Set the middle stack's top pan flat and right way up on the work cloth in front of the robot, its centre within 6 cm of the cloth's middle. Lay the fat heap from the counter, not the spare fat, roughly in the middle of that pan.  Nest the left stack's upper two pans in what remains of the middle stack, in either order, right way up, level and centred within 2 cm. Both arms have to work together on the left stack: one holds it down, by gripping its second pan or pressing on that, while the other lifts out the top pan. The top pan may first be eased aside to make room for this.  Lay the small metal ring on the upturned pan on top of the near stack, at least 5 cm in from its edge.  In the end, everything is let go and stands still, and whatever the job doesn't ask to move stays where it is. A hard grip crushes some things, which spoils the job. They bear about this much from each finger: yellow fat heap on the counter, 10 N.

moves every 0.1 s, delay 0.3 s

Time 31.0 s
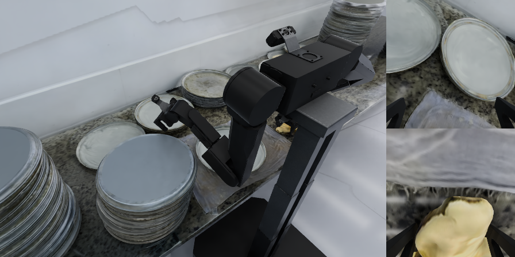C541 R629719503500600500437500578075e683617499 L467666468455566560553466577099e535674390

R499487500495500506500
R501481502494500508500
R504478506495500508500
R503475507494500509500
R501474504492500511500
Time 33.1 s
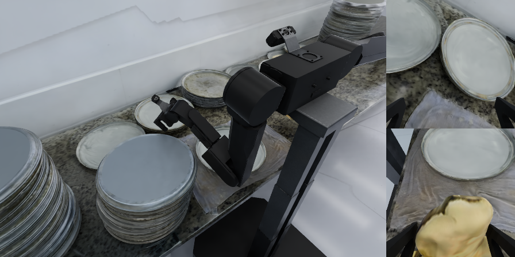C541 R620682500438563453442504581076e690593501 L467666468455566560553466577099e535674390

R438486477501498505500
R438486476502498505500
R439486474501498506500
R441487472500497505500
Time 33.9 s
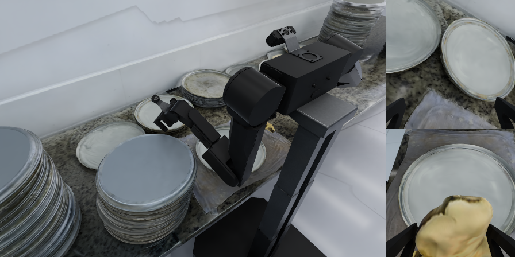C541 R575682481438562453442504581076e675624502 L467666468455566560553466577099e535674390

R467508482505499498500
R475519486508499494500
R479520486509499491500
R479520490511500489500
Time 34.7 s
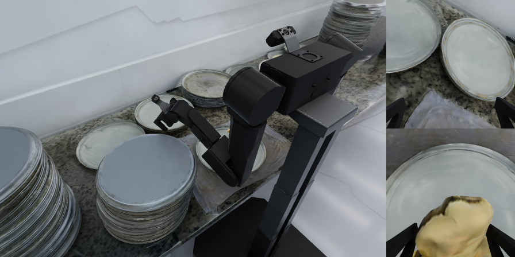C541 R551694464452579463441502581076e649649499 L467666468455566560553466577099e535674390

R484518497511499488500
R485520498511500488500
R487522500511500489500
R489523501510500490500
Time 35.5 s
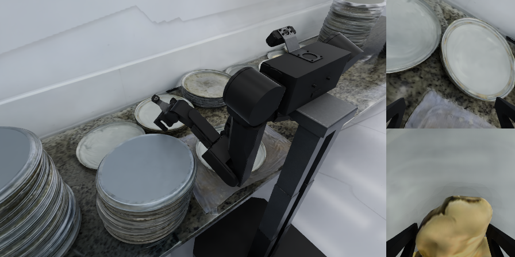C541 R543713456487599489441502581075e622660491 L467666468455566560553466577099e535674390

R497499508
R498499508
R497499508
R497499508
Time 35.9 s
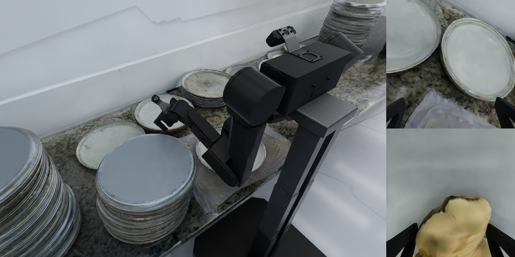C541 R542717455493600493441502581075e617660491 L467666468455566560553466577099e535674390

R497499508
R498499505
R499499502
R499498501
R500499502
R499499501
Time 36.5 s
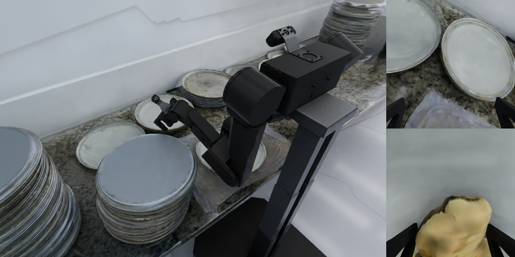C541 R541717457493600494441501581075e616659492 L467666468455566560553466577099e535674390

hold
hold
hold
R500499500500500501521
R500499500500500501521
R500499499500500500512
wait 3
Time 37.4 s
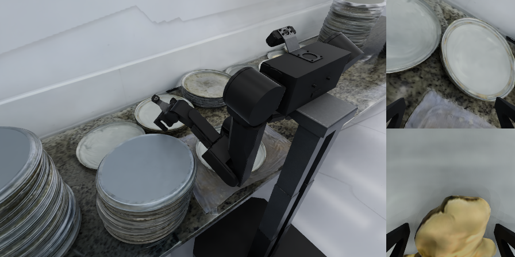C541 R541717457493600495441500581095e616659492 L467666468455566560553466577099e535674390

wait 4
R500487499 L500496503496500504460
R500475499 L500492507492500507460
R496463507501496505500 L503485517486501512460e474496511
R495459519503493507500e499476532 L500475523482500517460e465494520
R496463543509485512500e504460548 L501472530479503520476
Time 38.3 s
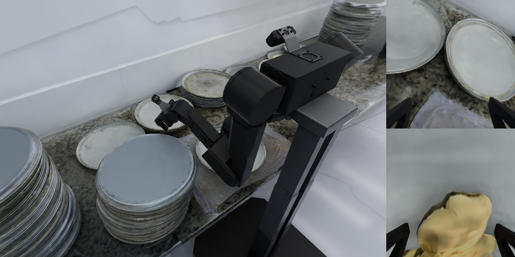C541 R542715457495600495441501581095e616658494 L466666467451567556553472580075e534674391

R495468559515476517500 L501476528478502519492
R500472565516477516500 L504481529478503517500
R500473562515477516500 L502481527479501517500
R499473559514477516460 L501485522484501513500
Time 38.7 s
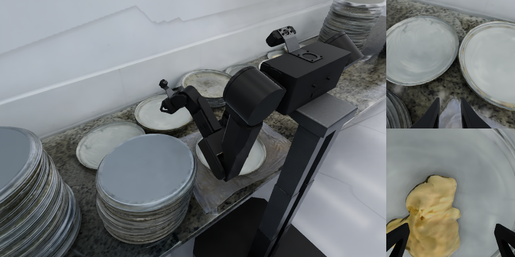C541 R539700468481598501429486569095e617649505 L466657473434566536554509584023e525672399

R500473559514478515460 L501490518488502509500
R502479545511484510460 L500496508493500505500e509498513
R503485532508489507466 L500499505e515501510
R501494511504493504482 L501502502
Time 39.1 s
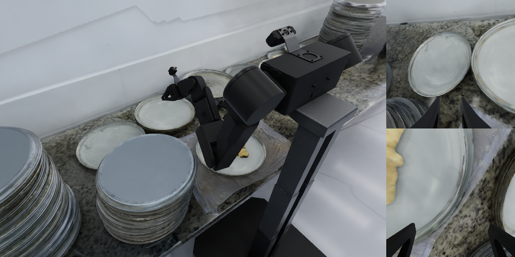C541 R537690494454588510418454534071e626631519 L467650481421557520549541577023e519669408

R503499500501498500495 L500502501
R502500496 L498502499
R502500497 L498502499
R501500497 L498502499
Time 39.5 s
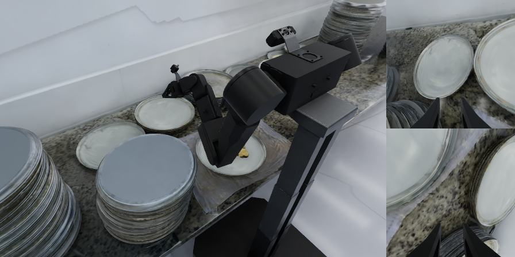C541 R537685505445583512419444517024e632622524 L468648483419556519549545575023e521668411

R501500498
R501500498
hold
L495503500498500500500e499500501
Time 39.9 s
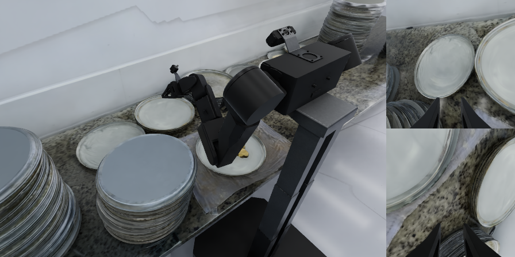C541 R537685505445583511419444517025e632622524 L467649483419556518548546575023e521668411

L483509500493500500500e497498504
L468519499486499500500e495496508
L454527499482499498500e491493514
L448537499479500493500e488490518
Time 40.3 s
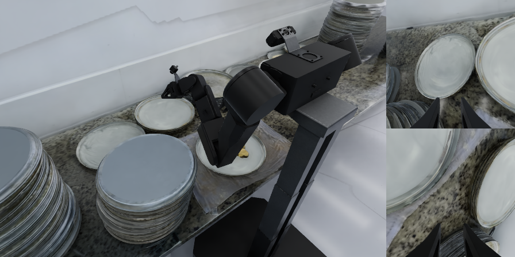C541 R537685504445583511419444516025e632622524 L466650483419556517548548573023e521668412

L450549495477502488500e488489520
L458559495478505483500e489488521
L471566494480507478500e491488521
L486567498484509475500e492488521
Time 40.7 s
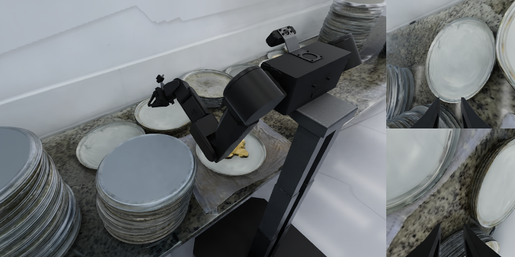C541 R537685504445583511419444516025e632622524 L448663481421562502552565555023e518666415

L500561503490510475500e494488520
L511551506494510477500e495489517
L515537508497508481500e497491514
L512520509499505488500e498493510
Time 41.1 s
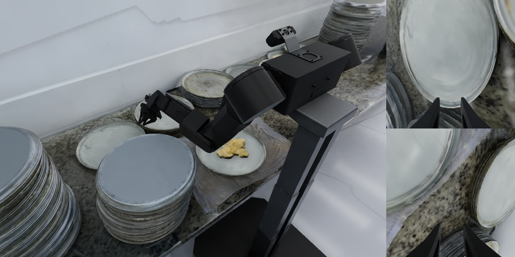C541 R537685504445583511419444517025e632622524 L437689478442581490576558529023e514662422

L505505508501502495500e499496507
L501497507
L500495506
L500495506
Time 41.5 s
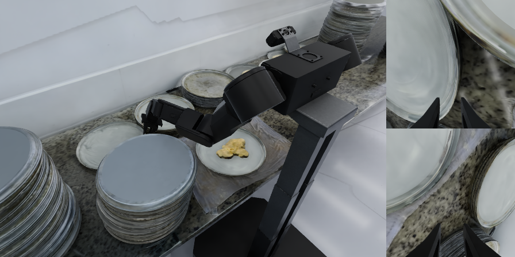C541 R537685504445583511419444517025e632622524 L441703478460591490589541518023e513660426

L500495506
L500495506
L500495505
L500497503
hold
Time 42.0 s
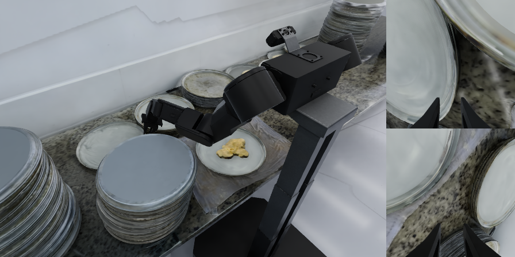C541 R537685504445583511419444517025e632622524 L441703479461592491590540518023e513659426

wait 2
L497507500
L494515500
L493522497
L491523494
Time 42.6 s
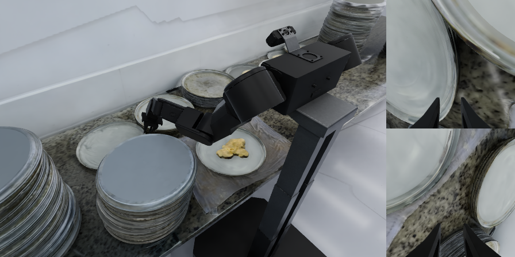C541 R537685504445583511419444517025e632622524 L441702480461592492590540518023e512659427

L491513492
L495504495
L496499499e494500495
L497499499e494500495
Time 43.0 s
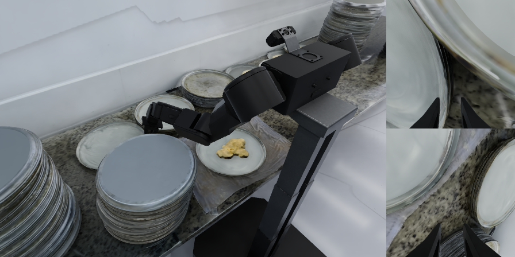C541 R537685504445583511419444517025e632622524 L440710481462592493590539519023e510659427

L496501497
L496502494
L498502496
L500502498
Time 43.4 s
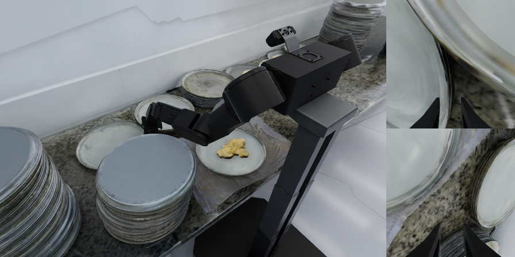C541 R537685504445583511419444517025e632622524 L440710481461592493590539518023e509658426

L501502499
L501502499
hold
hold
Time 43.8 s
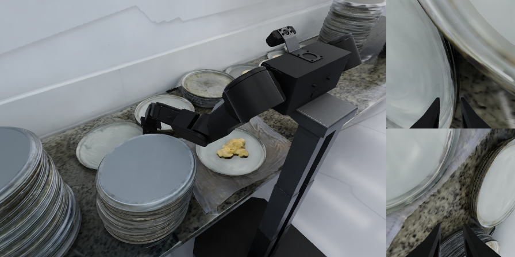C541 R537685504445583511419444517025e632622524 L439709481461592492590540518023e508658425

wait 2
L501499500
L501498500
L501498500
L501498501
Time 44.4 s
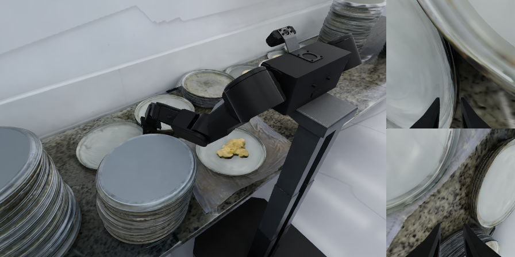C541 R537685504445583511419444517025e632622524 L439709481461592492590540518023e508658425

L501499500500500500477
L501499500500500500477
L501499501500500501491
L501499501500500500495
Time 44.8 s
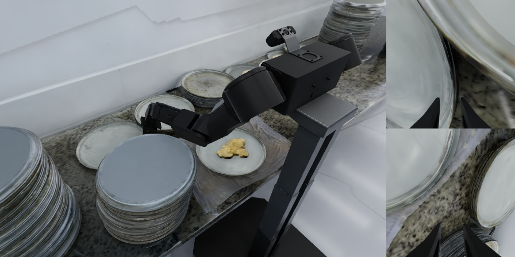C541 R537685504445583511419444517025e632622524 L439709480461592492590540518016e508658425

L501500500500500500495
L500499499500500500495
hold
hold
hold
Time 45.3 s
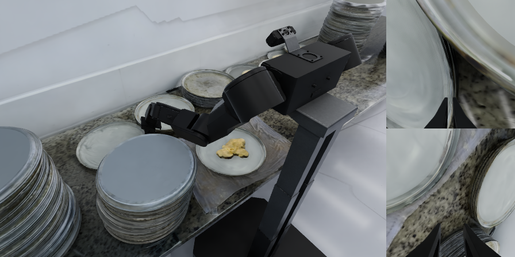C541 R537685504445583511419444517025e632622524 L439709480461592492590540518006e508658425

hold
L501490499500500503495
L503481499499500505495
L506473501500501506495
L509470504501502505496
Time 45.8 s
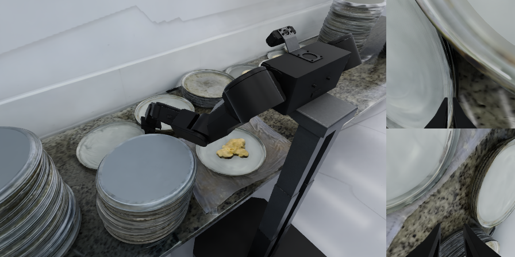C541 R537685504445583511419444517025e632622524 L439709480461592491590540517006e508658425

L516472503501503504496
L524476504501505503496e519509494
L531481506501506503496e521510492
Re500500500 L518488506501505503497e510506493
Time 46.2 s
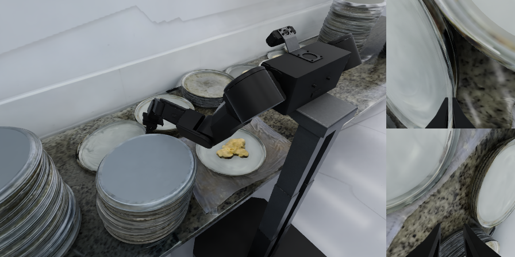C541 R537685504445583511419444517025e632622524 L442701479457590491588544515004e514661425

L522490507501505502497
L517492505501504501497
Re500500500 L511495504e504503495
Re500500500 L505497504e495501494
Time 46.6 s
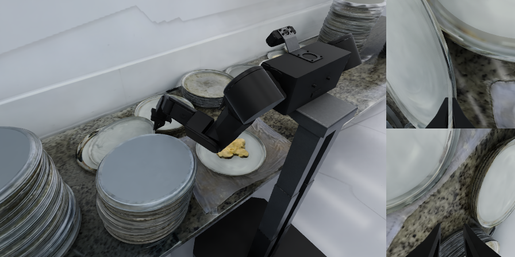C541 R537685504445583511419444517025e632622524 L452696479454589493588546509004e520664422

L515498505500505501497
L526498503499507502497
L525497504500505502497
Re500500500 L515495508501503501497e505502497
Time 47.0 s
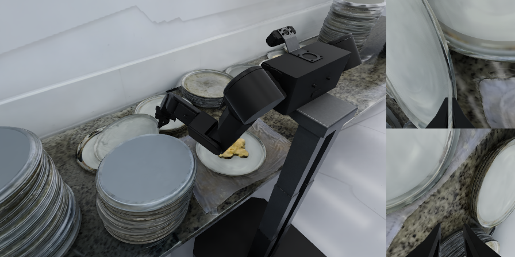C541 R537685504445583511419444517025e632622524 L458694481455589496589546507004e523665420

L519496510501505501497
L529499510501508502497
L526501505500506501497
Re500500500 L517500506500503500497e503502496
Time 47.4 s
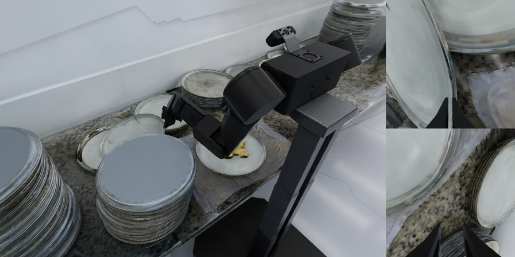C541 R537685504445583511419444517025e632622524 L465694482453588498588547502004e527667418

L521499510500505501497
L531503510500509502497
L528505505500507501497
L524510505499505502497
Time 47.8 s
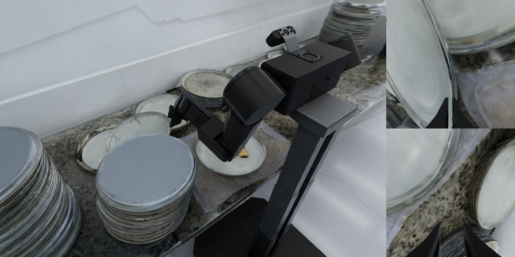C541 R537685504445583511419444517025e632622524 L473693483452588501588548498004e530669415

L523513508500505505497
L520521506500505507497
L515527503499504507497e495504484
L508520501497503504497e490502490
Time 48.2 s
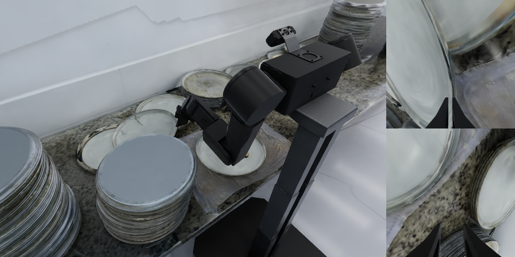C541 R537685504445583511419444517025e632622524 L481695485448585505585552493004e533670412

L502513499496503502497
L501507499498501499514
L501507499498501499513
L501507500498501499510
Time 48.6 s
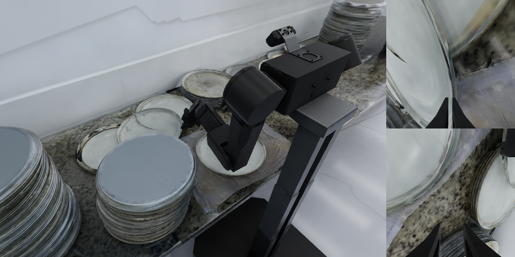C541 R537685504445583511419444517025e632622524 L486700487441581509580559491004e534671408

L500506499
L500505499
L499502500
L504492500
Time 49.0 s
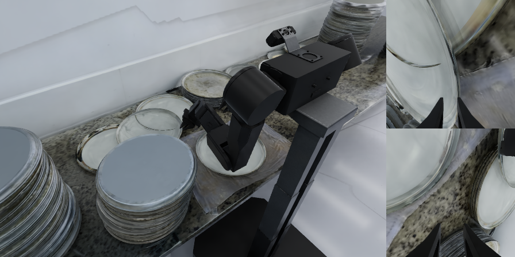C541 R537685504445583511419444517025e632622524 L486701487442581508580559490015e533671407

L508483500
L507472503
L504464504504500501500
L504473506505499500500
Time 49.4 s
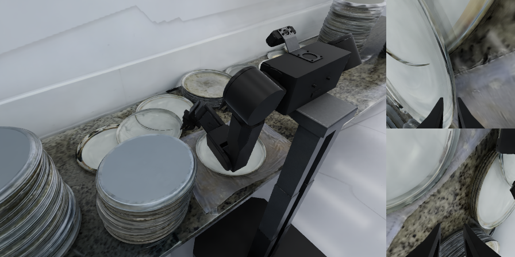C541 R537685504445583511419444517025e632622524 L486702485442581505581558487015e533671407

L502484506505499500500e498499502
L501492503e497500500
L500492503
L498492502
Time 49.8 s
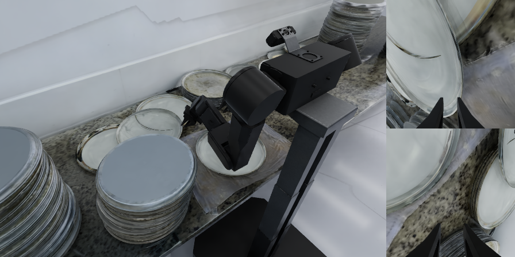C541 R537685504445583511419444517025e632622524 L488695485443582506581558488015e534671408

L498492502
L499494502
L499496501
L500497501
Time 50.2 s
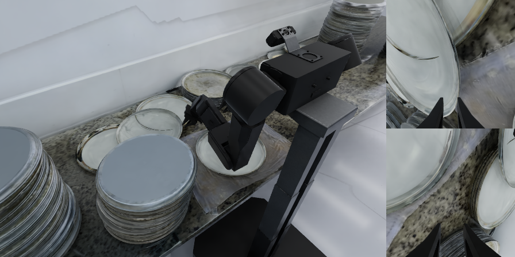C541 R537685504445583511419444517025e632622524 L489694486443582507581557488015e534671408

L500498501
hold
hold
hold
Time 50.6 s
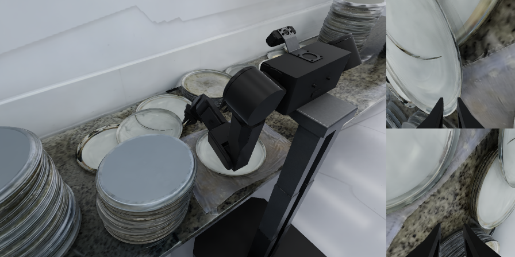C541 R537685504445583511419444517025e632622524 L489693486443582507581558489015e534671409

L492499500499499501500e497499503
L471499498499496502500e490497508
L442497495498492503500e480493515
L419498488497488503500e471489521
L412500482497486501500e467487523
L418503479498487498500e468484524
L428505480499488495500e471483524
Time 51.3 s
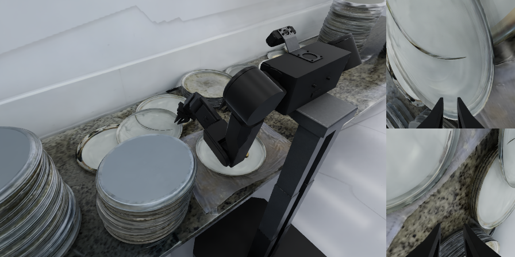C541 R537685504445583511419444517025e632622524 L474690486439579504579561494015e530669412

L443506482500490493500e474483522
L460507487501493493500e480485517
L479508492500496494500e488491510
L495510496499499496500e496496504
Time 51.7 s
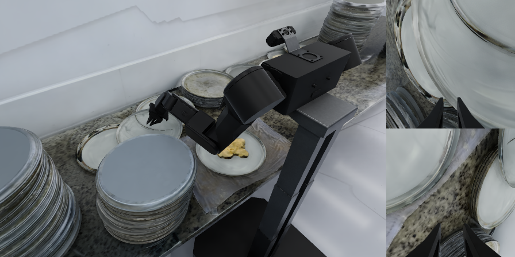C541 R537685504445583511419444517025e632622524 L442687479439579494579561507015e519664421

L501509499
L502508498
L502508498
L502508498
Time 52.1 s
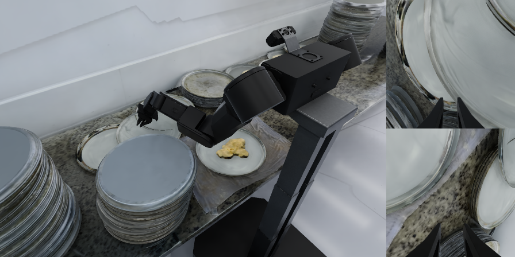C541 R537685504445583511419444517025e632622524 L434687477442581493580558512015e514660426

L502508498
L502506499
L501504500
L501503500
hold
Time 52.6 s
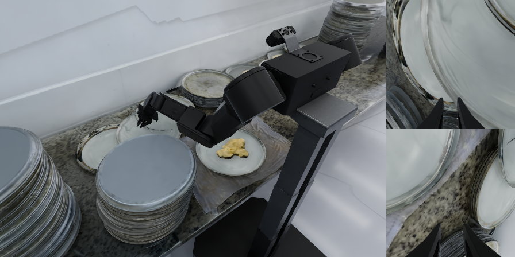C541 R537685504445583511419444517025e632622524 L434688476443582492581557512015e514660426

hold
hold
L498501497502494500485
L495501493505488500485
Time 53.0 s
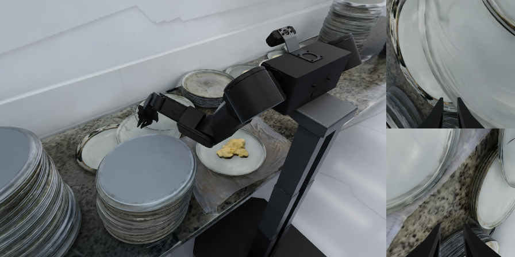C541 R537685504445583511419444517025e632622524 L434689476444582492581557511015e514660426

L492502489509478499500
L490500490513471499500
L490502491518467498500e498492512
L488504487519462497500e494491511
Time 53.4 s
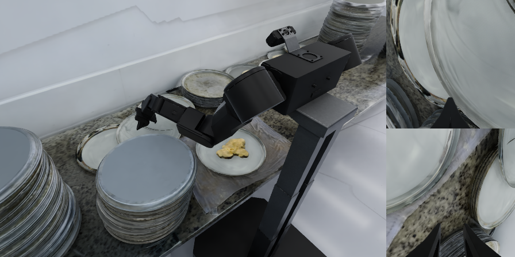C541 R537685504445583511419444517025e632622524 L431690472444582487578557526000e514660426

L485506481517461497500
L485506486520461497500
L484503485519461498500
L482504483519461498500
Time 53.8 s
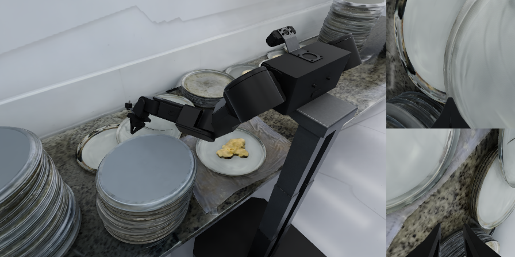C541 R537685504445583511419444517025e632622524 L426691465453586479550545574000e514657431

L481504482519460498500
L481504482519460498500
L481504484520461498500
L482504484519461498500
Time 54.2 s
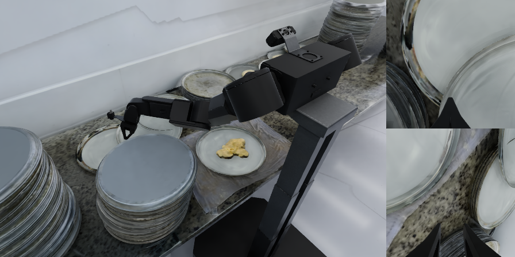C541 R537685504445583511419444517025e632622524 L420693457467592479496521598000e508650437

L482503483519460498500
L482502484520460498500
L482501484518463498500
L483501484517466498500
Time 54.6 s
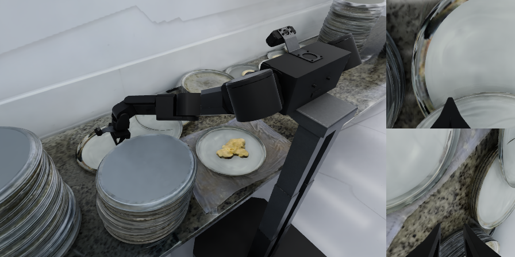C541 R537685504445583511419444517025e632622524 L413695448477597488439496579000e495641439

L489510491512478499500
L494519495507489499500
L501532503504496499500
L503539504
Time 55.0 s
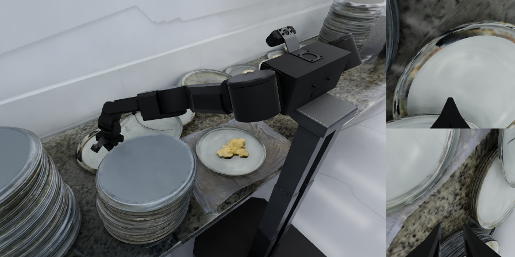C541 R537685504445583511419444517025e632622524 L405697441481598499409482536000e484632437

L506538499
L507532494501501497500
L504517497
L503508500
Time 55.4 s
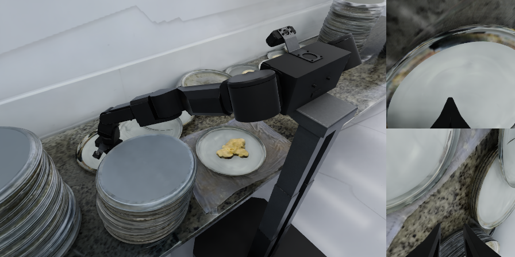C541 R537685504445583511419444517025e632622524 L403706442479598502407480529000e479632432

L503505500
L502504497
L501504496
L501504495
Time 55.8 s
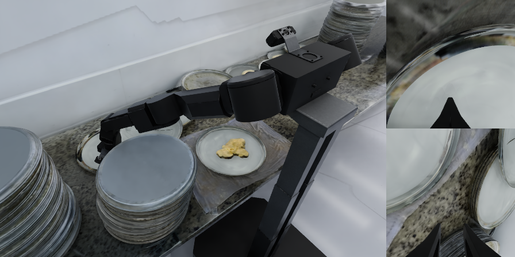C541 R537685504445583511419444517025e632622524 L404711442481598503407481531000e478635427

L501504495
L501503495
L500501497
hold
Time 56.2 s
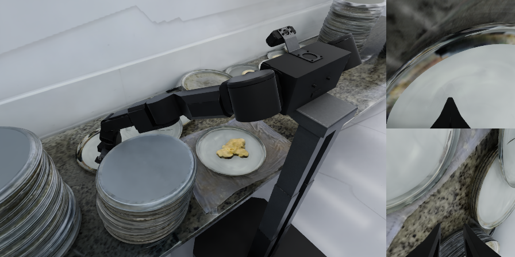C541 R537685504445583511419444517025e632622524 L405711442481598503407481530000e478635427

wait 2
L500502499
L500503500
L500505499
L502504502
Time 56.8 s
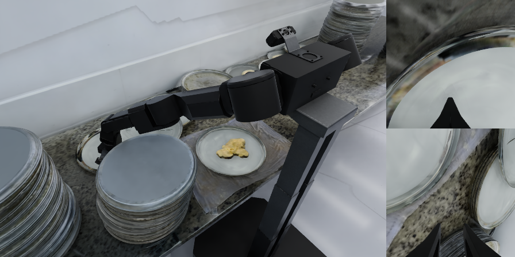C541 R537685504445583511419444517025e632622524 L405712442481598503406481530000e478635426

L503504504
L503505504
L504506505
L503505503
